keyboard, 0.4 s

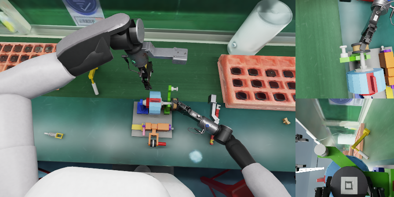R 133 721 223, -84 -2 55, 0 100 4, 58. L 11 583 291, 24 97 -1, -13 2 -99, 69. Camera 841, 0 94 33, 100 0 0

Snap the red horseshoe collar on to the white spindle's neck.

R> a4 x16
